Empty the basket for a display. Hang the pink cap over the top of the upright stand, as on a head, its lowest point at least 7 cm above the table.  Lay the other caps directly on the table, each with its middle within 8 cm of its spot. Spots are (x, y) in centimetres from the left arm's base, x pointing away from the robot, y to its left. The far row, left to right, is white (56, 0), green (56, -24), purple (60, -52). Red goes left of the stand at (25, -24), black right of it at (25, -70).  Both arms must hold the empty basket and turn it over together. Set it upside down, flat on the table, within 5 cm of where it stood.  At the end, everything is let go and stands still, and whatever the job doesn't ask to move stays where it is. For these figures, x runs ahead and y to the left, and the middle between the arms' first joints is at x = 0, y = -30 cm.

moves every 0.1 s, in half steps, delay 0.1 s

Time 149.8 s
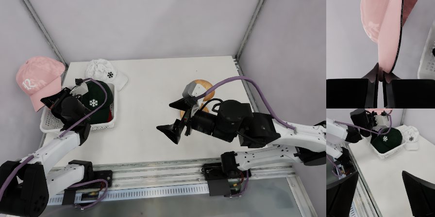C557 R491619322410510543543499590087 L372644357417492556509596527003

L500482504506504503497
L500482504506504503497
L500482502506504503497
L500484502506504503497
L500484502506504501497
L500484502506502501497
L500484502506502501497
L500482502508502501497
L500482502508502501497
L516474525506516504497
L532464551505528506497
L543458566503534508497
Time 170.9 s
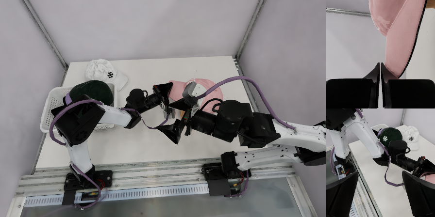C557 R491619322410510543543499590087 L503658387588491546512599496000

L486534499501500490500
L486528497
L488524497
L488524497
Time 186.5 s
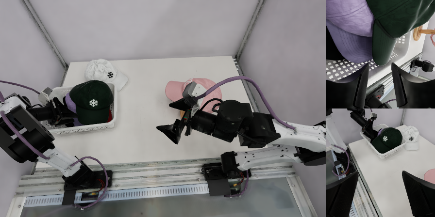C557 R491619322410510543543499590087 L391679356557561555568427511041

L528522524
L532518525
L524510520
L513502515
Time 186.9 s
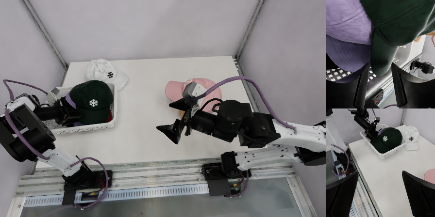C557 R491619322410510543543499590087 L395684360558561553567426512041

L503498508
L504498504
L508494503500500496460
L510488501503502492460
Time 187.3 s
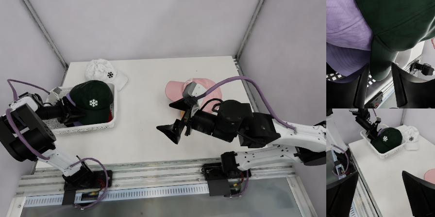C557 R491619322410510543543499590087 L396684361558561554566426513037

L508488503503504492467
L504492502501504492470
L504492502503506492472
L502492504503506490474
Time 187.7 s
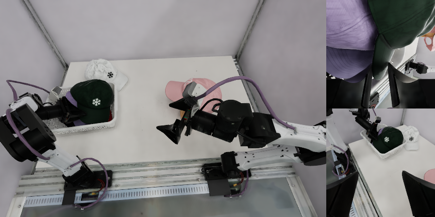C557 R491619322410510543543499590087 L398681362562555556561421510025

L499492506503508490476
L499490508505508490477
L505466510504506494477
L513442513504504498490
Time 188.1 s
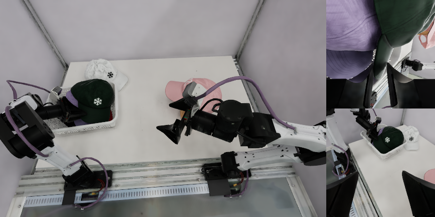C557 R491619322410510543543499590087 L399681362566551554557418508022

L523420514
L529404513504500500480
L536394507504500500482
L538394501500498498485
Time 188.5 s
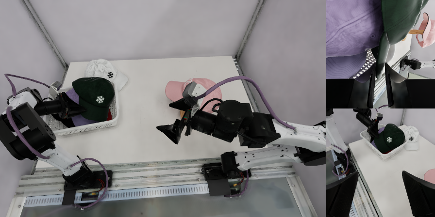C557 R491619322410510543543499590087 L402673364567551554558419504013

L534388503496496496490
L532382503495494494493
L527368508493496493500
L529356511495496494500
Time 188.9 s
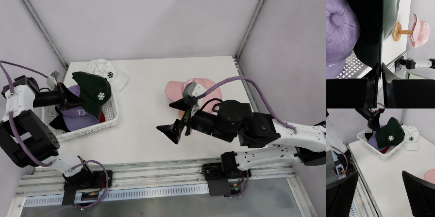C557 R491619322410510543543499590087 L406659365566551555558419504003

L534346505497498494500
L538352499495498492497
L531400491491498491497
L523446490489498491497
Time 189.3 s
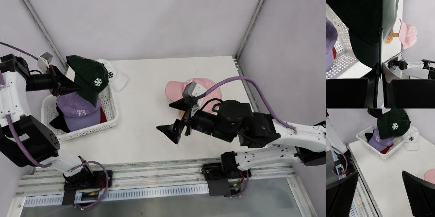C557 R491619322410510543543499590087 L409637368565550557560420502003

L515486491487498491497
L508496495489500493497
L508494501494500496497
L506492501
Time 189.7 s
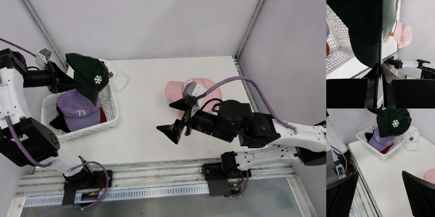C557 R491619322410510543543499590087 L410634367566551556558419506003

L506490503
L506490503
L506490503
L506490503
L506490503
L506490503
L506490503
L504490502
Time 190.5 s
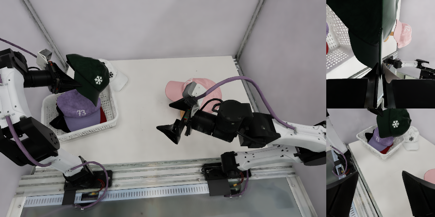C557 R491619322410510543543499590087 L411634367566551555557418507003

L502492502
L502492500
L502494502
L502494502
L500494502
L500494502
L500494502
L500494502
L500494502
L500494502
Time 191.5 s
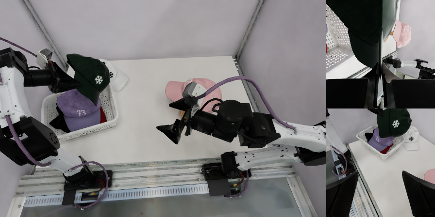C557 R491619322410510543543499590087 L411633367566551555557418508003

L502496500
hold
hold
L516504523500496504497
L532512549499490512497
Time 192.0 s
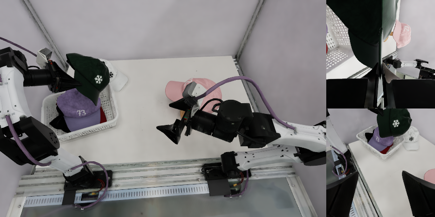C557 R491619322410510543543499590087 L411633367566551555557418508003

L537518565501488516497
L538512575505478516497
L533502581511470513497
L535490587515464511497
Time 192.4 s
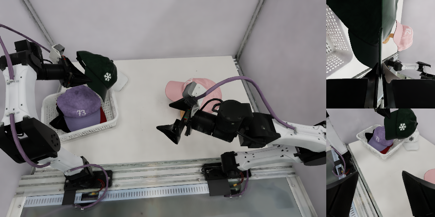C557 R491619322410510543543499590087 L420636376563556555561421511003

L520484568517468510497
L522472570522468504497
L524466572524466498497
L535458579527464494497
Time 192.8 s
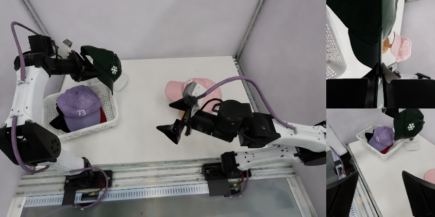C557 R491619322410510543543499590087 L426635383557555562561422514003

L531460565527472494497
L530454569529470490497
L528450571531468489497
L535442579535466485497
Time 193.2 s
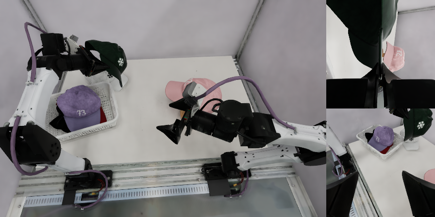C557 R491619322410510543543499590087 L434632391553549569556418515003

L547440582538468481497
L547442588540466477497
L542448592540466475497
L542464598538466475497
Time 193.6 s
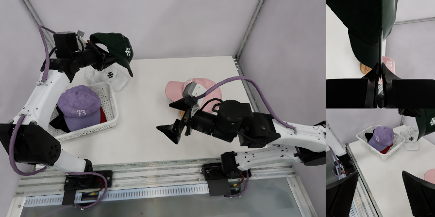C557 R491619322410510543543499590087 L444628399550538578548413512003

L541478602536466475497
L539486602536466477497
L521480580532470481497
L516486574531470485497
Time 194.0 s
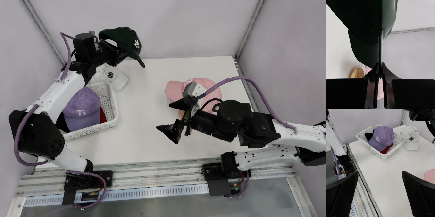C557 R491619322410510543543499590087 L455630411546527585538408508003

L514492571533470485497
L522506576533470487497
L517510562527474488497
L517518556525476488497
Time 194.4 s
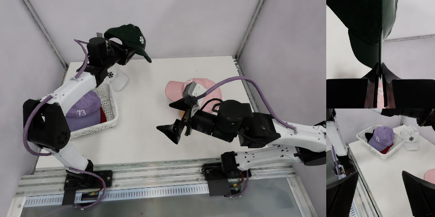C557 R491619322410510543543499590087 L461635419540519589533406505003

L514514549527474488497
L517516554531472487497
L512512543529474488497
L513520535527474486497
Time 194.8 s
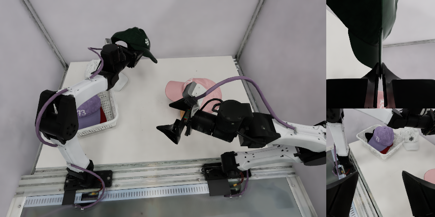C557 R491619322410510543543499590087 L467643426536515592531405503003

L512520529527472484497
L516522529532470483497
L510514523527474484497
L507522515525474484497
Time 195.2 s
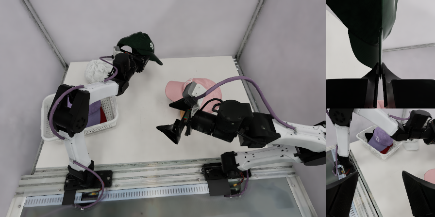C557 R491619322410510543543499590087 L474654429531510595528404501003

L503520508526472480497
L508524505530470478497
L502516502526474480497
L501526490524474480497
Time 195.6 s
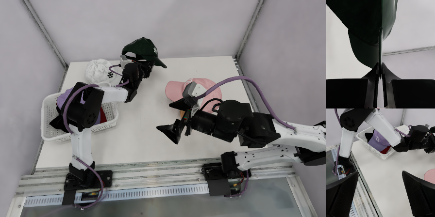C557 R491619322410510543543499590087 L480666430524505597524403498003

L493522485526474478497
L494524481528472474497
L488540481524474478497
L483548483520478480497
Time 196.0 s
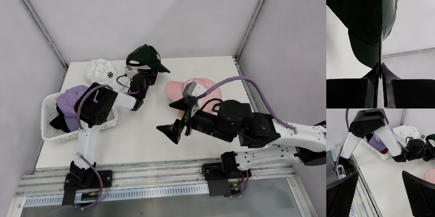C557 R491619322410510543543499590087 L483675428520500598520402496003

L475538486513480483521
L473528490509482485521
L479540484491484491527
L482550478476486496510
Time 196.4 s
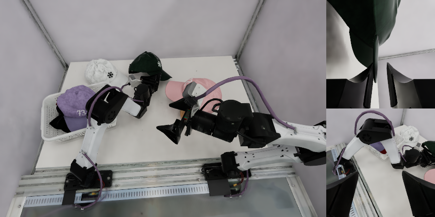C557 R491619322410510543543499590087 L485683427516496599516402494024

L488560473464488499515
L490562475458488502509
L485540483464488503507
L481516486470486501513
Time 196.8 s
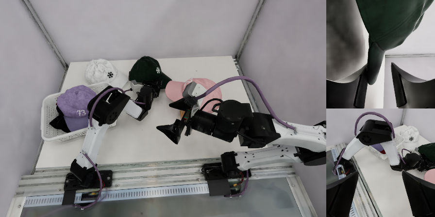C557 R491619322410510543543499590087 L486696423515514598518402511040

L481500490476486500513
L483494492478488500509
L486488495482488498500
L488478501490488499500
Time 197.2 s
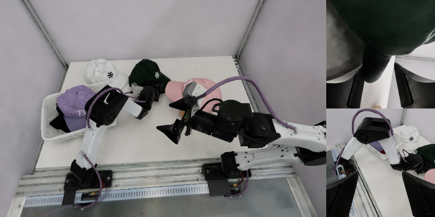C557 R491619322410510543543499590087 L486703421513531594520406528052

L490470501490490499500
L490474495484490501500
L489478491478490502500
L489480489480492502500
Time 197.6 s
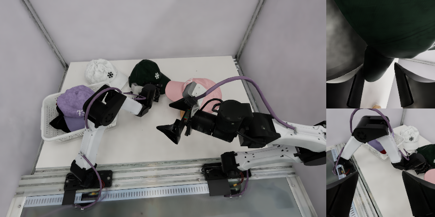C557 R491619322410510543543499590087 L486704420512539591519409537052

L491478493488492501500
L490478495496494500500
L490476497500494500500
L490476499502494500500
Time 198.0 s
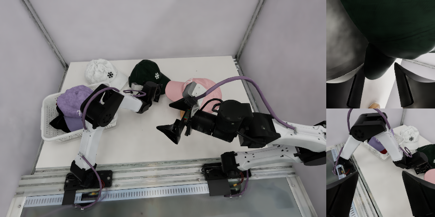C557 R491619322410510543543499590087 L485704419510547588519412544052

L490476499504494502500
L490476499504494502500
L490476499504494502500
L490476499504496502500
L490476499504496502500
L490476499504496502500
L490476499504494502500
L490476499504494502500
